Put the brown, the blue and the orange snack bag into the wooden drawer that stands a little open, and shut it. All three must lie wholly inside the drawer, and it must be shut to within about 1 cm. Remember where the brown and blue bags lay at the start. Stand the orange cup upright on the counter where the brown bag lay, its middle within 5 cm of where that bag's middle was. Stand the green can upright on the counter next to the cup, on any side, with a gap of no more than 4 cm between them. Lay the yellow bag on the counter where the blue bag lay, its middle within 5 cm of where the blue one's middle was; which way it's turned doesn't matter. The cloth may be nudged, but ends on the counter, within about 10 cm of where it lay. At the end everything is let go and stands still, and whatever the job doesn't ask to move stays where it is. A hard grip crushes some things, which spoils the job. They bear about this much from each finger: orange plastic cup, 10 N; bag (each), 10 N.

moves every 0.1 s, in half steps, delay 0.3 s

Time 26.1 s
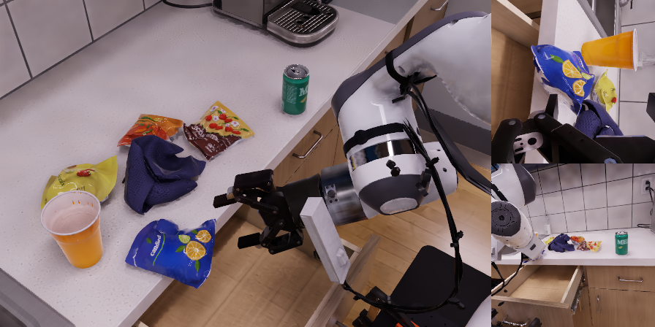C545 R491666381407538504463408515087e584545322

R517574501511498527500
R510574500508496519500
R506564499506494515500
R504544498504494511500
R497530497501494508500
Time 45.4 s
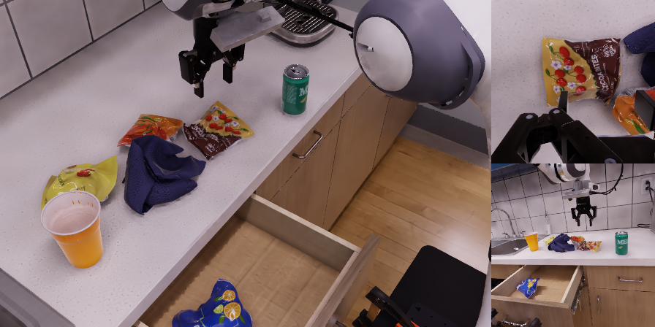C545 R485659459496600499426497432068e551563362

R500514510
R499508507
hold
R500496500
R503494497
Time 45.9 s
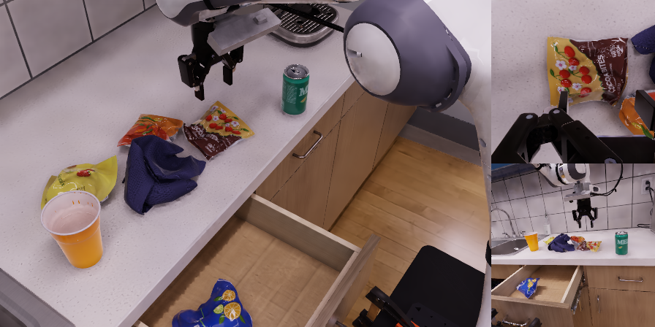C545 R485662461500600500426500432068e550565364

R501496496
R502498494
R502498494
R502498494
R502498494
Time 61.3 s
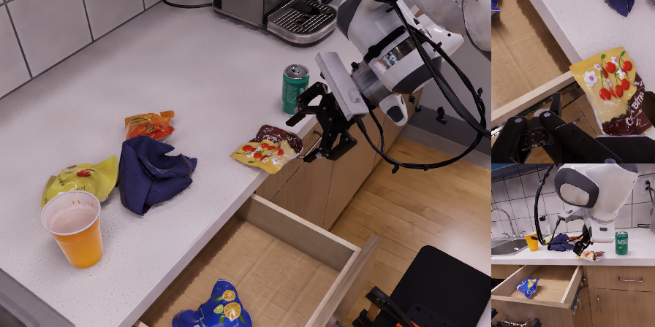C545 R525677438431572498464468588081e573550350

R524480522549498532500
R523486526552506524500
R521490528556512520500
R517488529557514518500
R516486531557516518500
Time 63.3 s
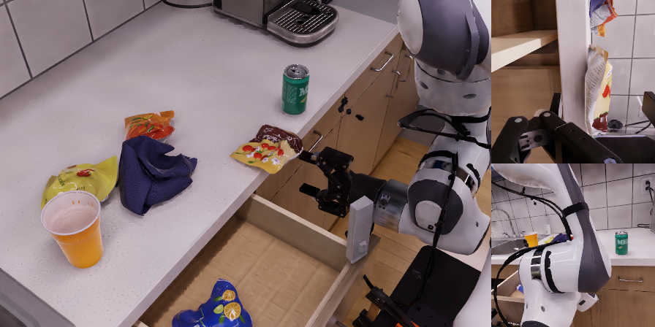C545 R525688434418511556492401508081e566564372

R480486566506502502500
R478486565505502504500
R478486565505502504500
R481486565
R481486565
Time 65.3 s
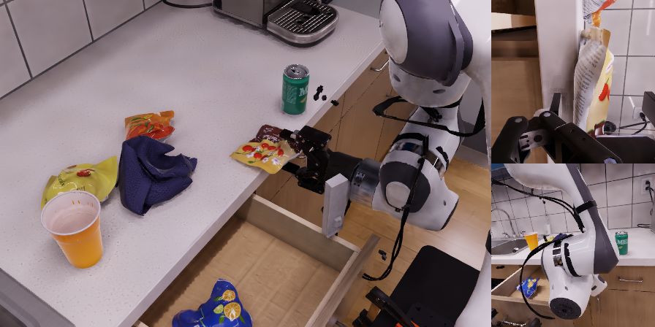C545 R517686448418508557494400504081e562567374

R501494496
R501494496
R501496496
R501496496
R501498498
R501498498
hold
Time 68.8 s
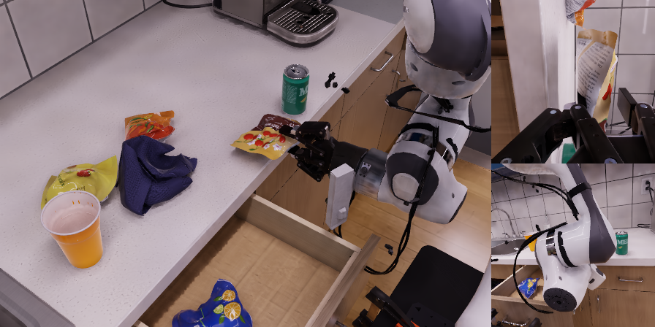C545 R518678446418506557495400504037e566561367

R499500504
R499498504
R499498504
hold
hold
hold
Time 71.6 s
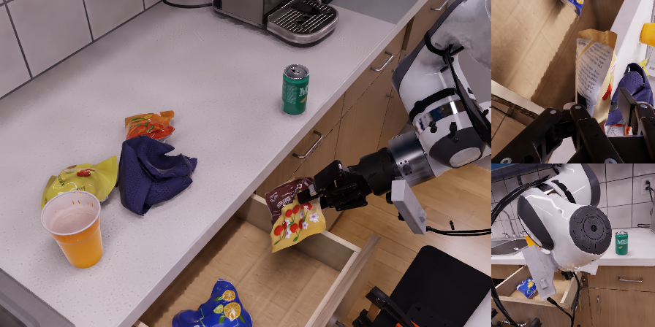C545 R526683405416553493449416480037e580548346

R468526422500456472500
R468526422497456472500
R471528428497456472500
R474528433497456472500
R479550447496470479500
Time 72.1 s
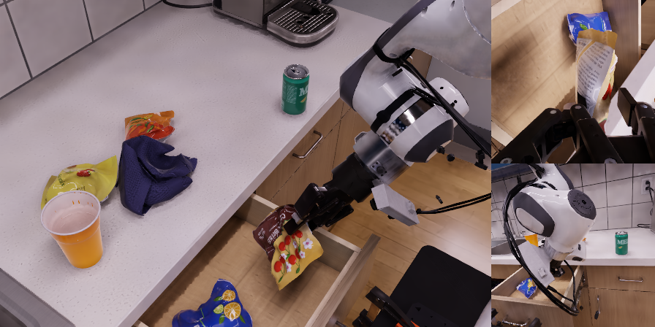C545 R521688393433569472442428463037e578547342

R484568456496482489500
R491566467495492493500
R497574475493496497500
R495572483494498501500
R493570487495498503500
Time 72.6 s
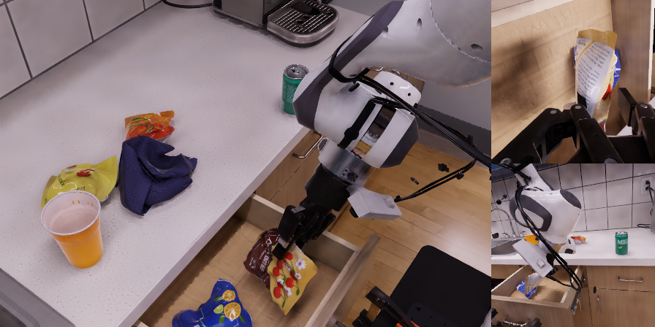C545 R517693384450578462441437450037e573548342

R492566488495498503500
R490554487495496503500
R490546487495498503500
R489540488
R490538487
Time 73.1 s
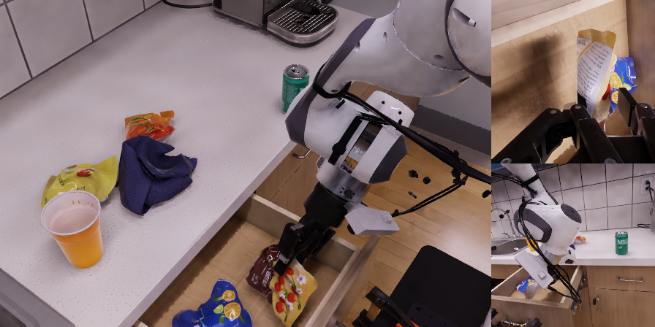C545 R518703383452578461440438450037e566551348

R490538487
R491538485
R491538485
R491532485
R491526485
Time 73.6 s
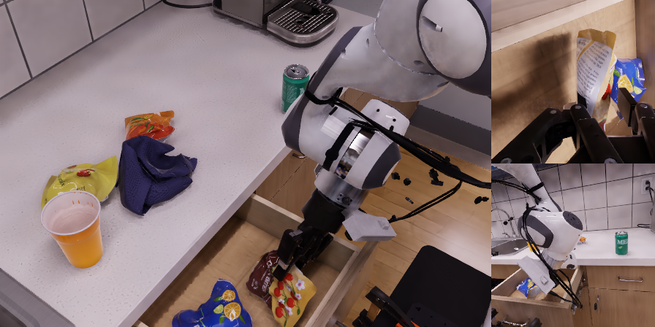C545 R518707383452578460440438450037e562554352

R491522485
R491518485
R493514487
R496510492
R497504495
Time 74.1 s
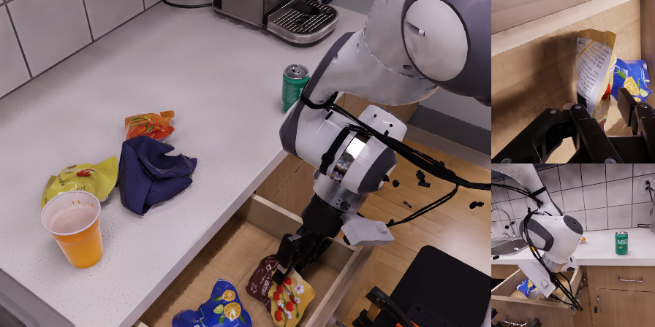C545 R517710383452578460440437450037e560555354

hold
hold
hold
hold
hold
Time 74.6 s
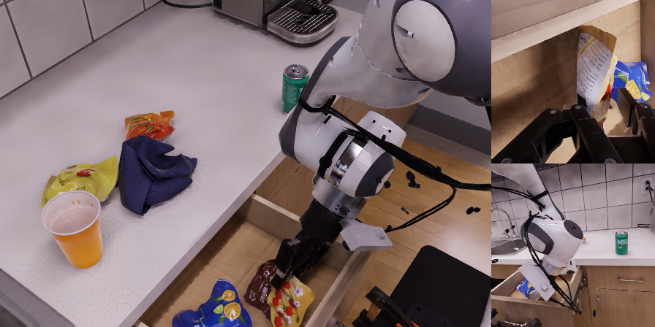C545 R517712382451577459441436451037e558556355

hold
hold
R500500500500500500517
R500502500500500500517
R500504500500500500531
R500506500500500500522
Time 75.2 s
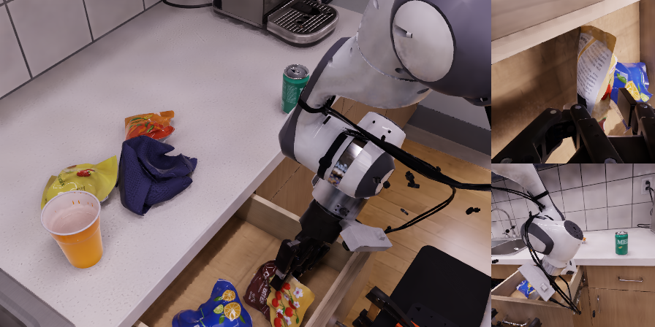C545 R517712381451577459441436451038e558557356

R500506500500500500531
R499506502501500498522
R507492508501500498514
R513478516501498498505
R525448526
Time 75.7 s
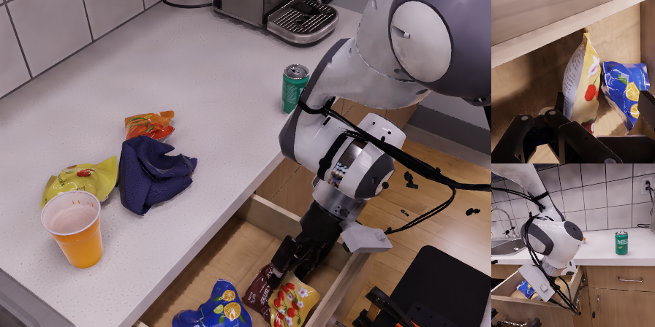C545 R517713381451576458441436451078e558557356

R538418533
R528378535
R515346535
R483336540509496505487
R459338544517488508487
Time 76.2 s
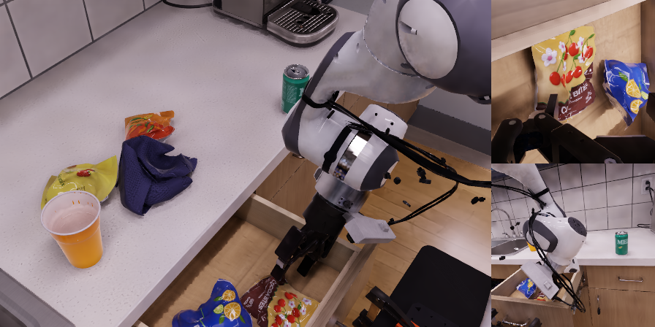C545 R520709384452577458442436450087e561555354

R440350549519482508479
R430364554521480506488
R421378560520478504478
R417388564522476502487
R421412562520478501481
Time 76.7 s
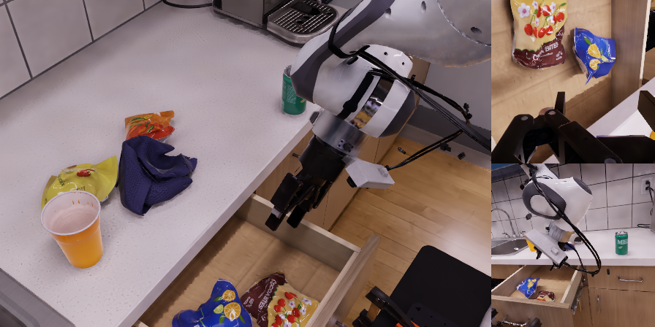C545 R514683395450577461449437441070e574548342

R428432560517480501489
R433450557516482500492
R456474544510488498500
R454488548511486496500
R447496552511484496500
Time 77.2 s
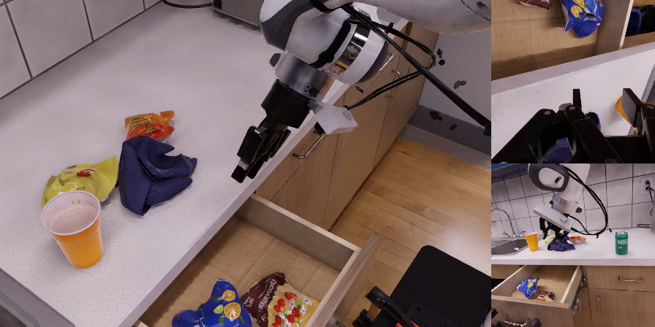C545 R498663406450580465461444427045e575547339

R437496562513482497500
R448498551511484496500
R445504556511484499500
R439506559513484500500
R432506566513482500500
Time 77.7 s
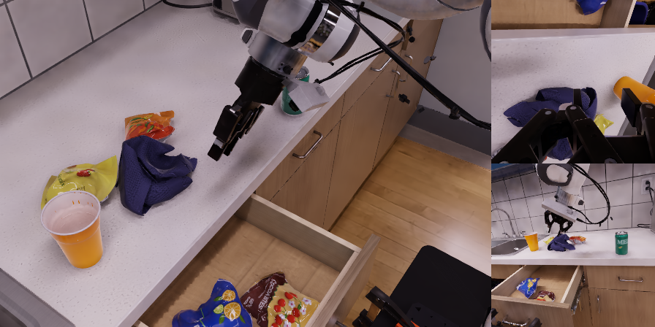C545 R488659415451581468467448421044e570549343

R443506554511486499500
R438506555510486500500
R434506560512486502500
R426504566513484503500
R439504553512486502500
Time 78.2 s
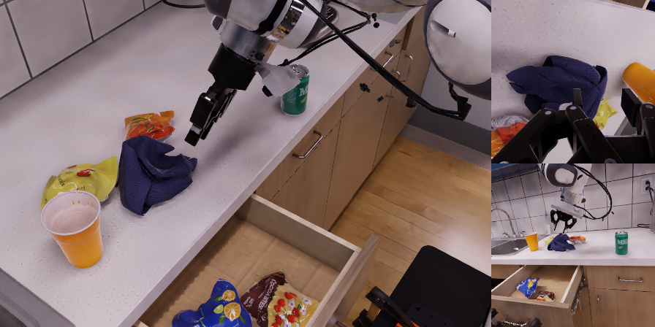C545 R478659424453583470475454415044e561553350

R435508555512486502500
R429510559512486502500
R423510566513484503500
R436508554510486503500
R433514557510486503500
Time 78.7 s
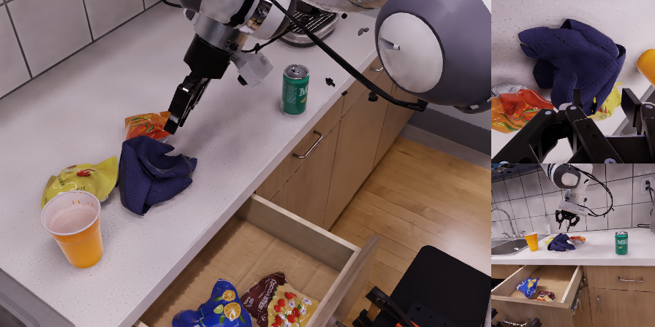C545 R467660433453584472482460410044e554559356

R431516560512486504500
R427516565512484504500
R436516556510488503500
R443516552510488503500
R451516548507490503500e476556545
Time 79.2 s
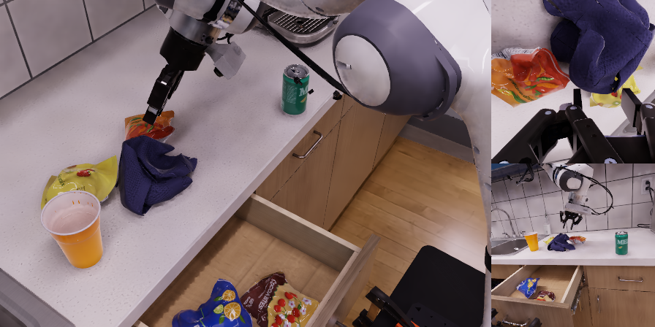C545 R455662442453585475490467406044e546566362

R456512542507490503500e482552542
R463512539506490502500
R474512535508492499500
R479510529507492498500
R481508523505492497500
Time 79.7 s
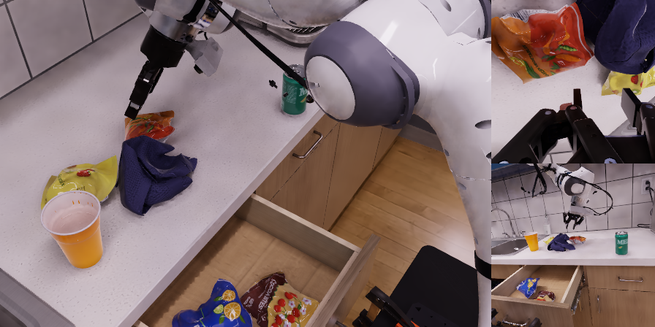C545 R446664449452584476496471404044e541575368

R482508522505492497500
R485508521505494497500
R485508521505494497500
R492508517505494497500
R496506512505496497500
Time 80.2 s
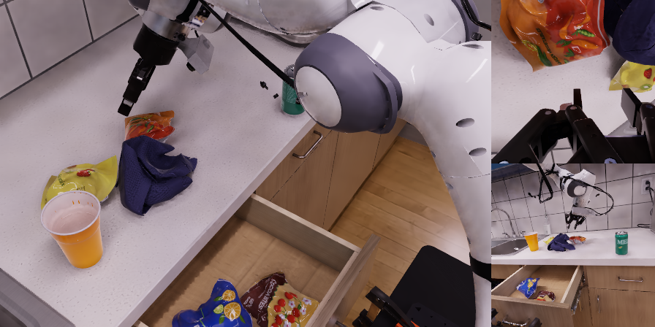C545 R442665453451584477500473404044e539580372

R498504509504496495500
R501502506504496495500
R501502506504496495500
R503504505504496495500
R502504504
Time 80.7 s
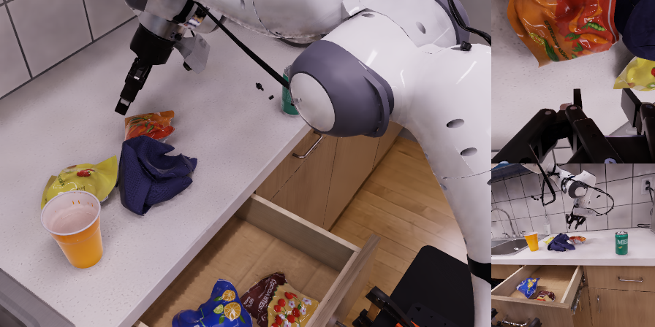C545 R440666455451584477501474403044e538583373

hold
hold
hold
hold
hold
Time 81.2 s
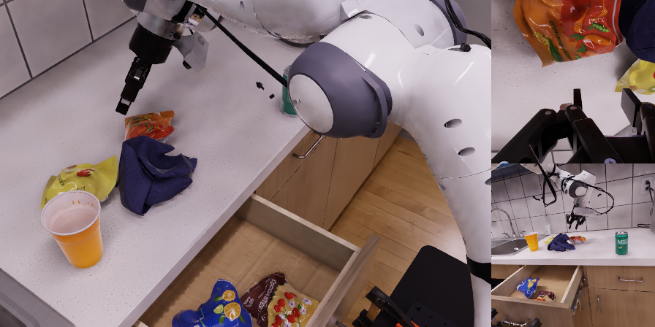C545 R440667455453585478502476403044e538584374

hold
R483518499509498492500
R467536499517492485500
R454556499524490480500
R448572501526490480500
R455582508521496486500
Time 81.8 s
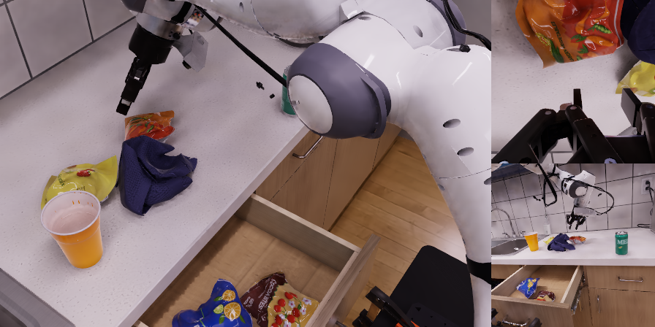C545 R440667455455586478503477403044e537585374

R472586513516500493500
R488574518511502496500
R498560522508502499500
R512534520508502493500
R525516517508502491500
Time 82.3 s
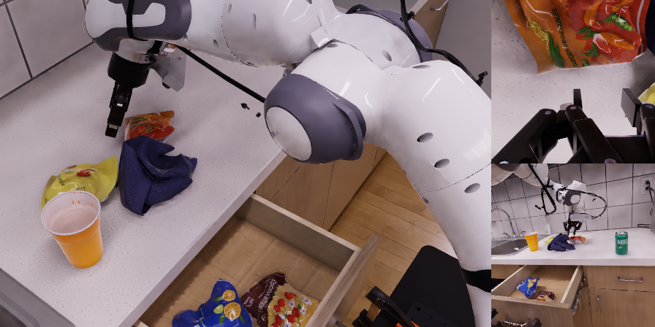C545 R433680453464592484507486401044e531592373

R548504523507506482500
R567498528506512474500
R587498526502518468500
R594496524502522466500
R568492514502518476500
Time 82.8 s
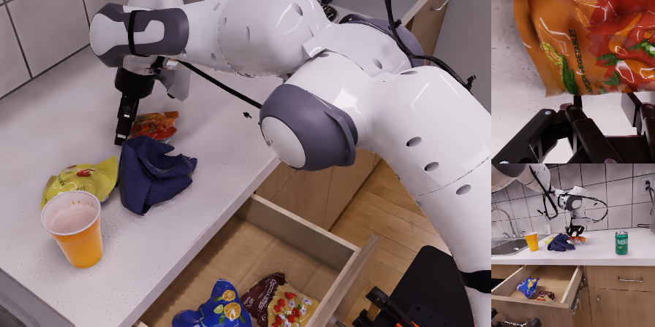C545 R437687456469594486505487401044e530595374

R571490511500518474500
R579490507500520472500
R564488503499516476500
R572486504499516479500
R579486505498518477500
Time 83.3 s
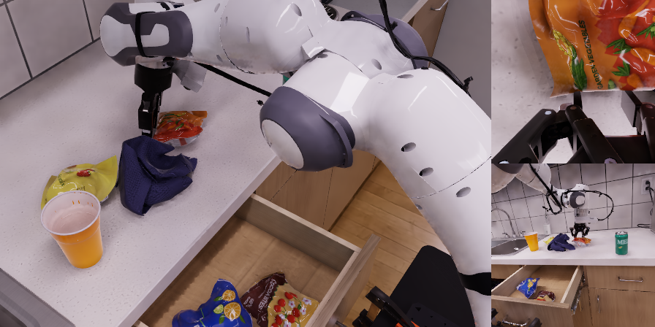C545 R451689461484598489492487401044e530595374

R566486502498516483500
R572486499499518489500
R582486497499520494500
R569486491501516496500
R578484489501518498500
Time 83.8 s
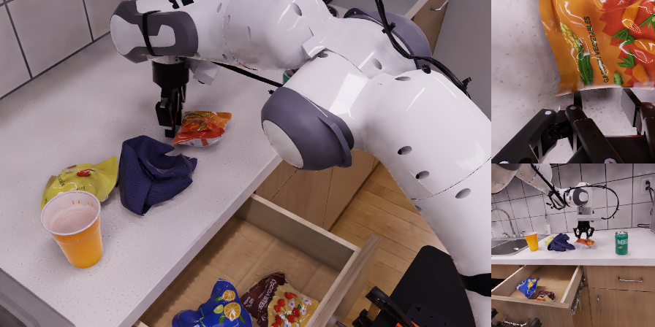C545 R463689464496599488481487403044e531594374

R584484485502520501500e535418472
R567486484503516503500e531428474
R568486483503522503500
R564484482502530504500
R564486482502540504500
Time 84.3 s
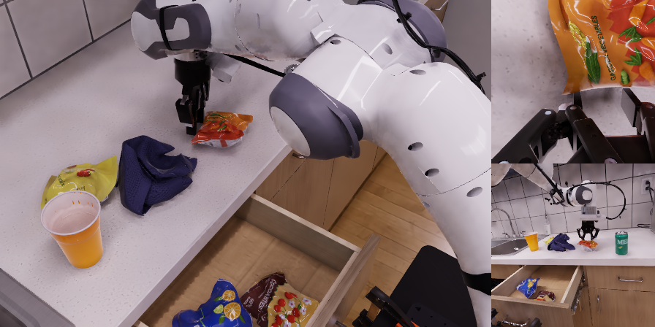C545 R476689466498599488472488405044e533589373

R567486484502548504500
R562486483502550504500
R555486480502548504500
R543486478501542506500
R528486479502530507500
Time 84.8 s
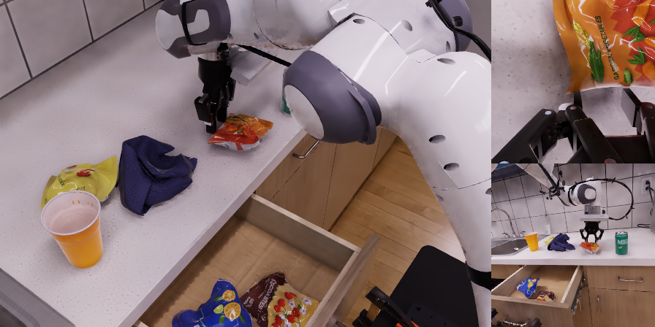C545 R487689466497599489454489412044e537582372

R520488478502526507500
R520488478503524505500
R520488478503526505500
R522488479503526505500
R524486480503526505500
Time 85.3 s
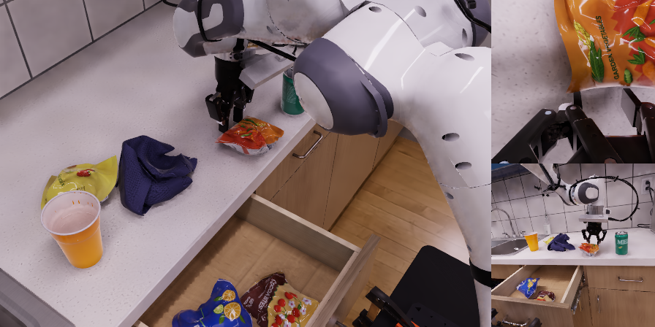C545 R493689466495599489438489423044e539578370

R521486481503522505500
R515486481502516507500
R508486483502512507500
R507486485502510507500
R504488488503508505500
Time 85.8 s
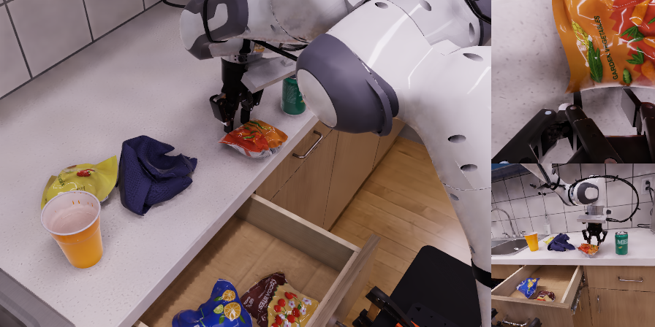C545 R496689465495599491429489430044e540576368

R504488488503506505500
R504490485502506504500
R507496485
R507502488
R507504495
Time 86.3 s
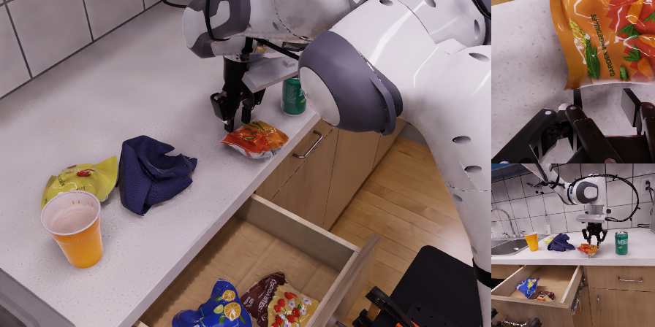C545 R496687464492599492427489433044e540574367

R503506500
R500504503
R497502503
R496502505
R496502505
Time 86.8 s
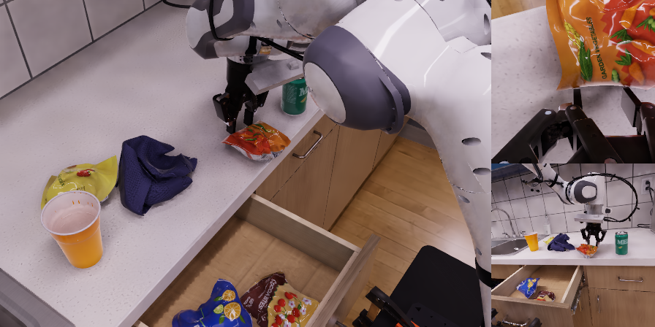C545 R498687462491599492426488434044e541572365

R498502506
R498502506
R498502506
R498502506
R498502506
R504502498
R510502490
R514502486
R514502486
R518502481
R520500478
R521498474
R524494470
R520490472
R517490475
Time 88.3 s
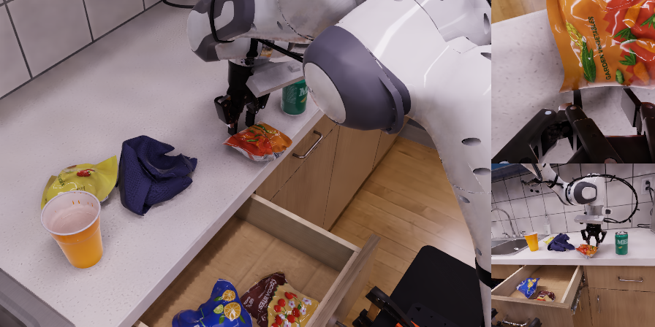C545 R499688462492599492425488434044e541572365

R514490480
R512490482
R511492483
R511492483
R511492486
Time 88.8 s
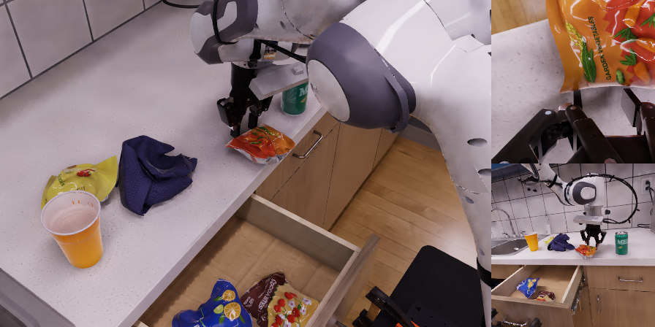C545 R500688460491599492425488435044e542571364

R509494489
R507496495
R504498498
hold
hold
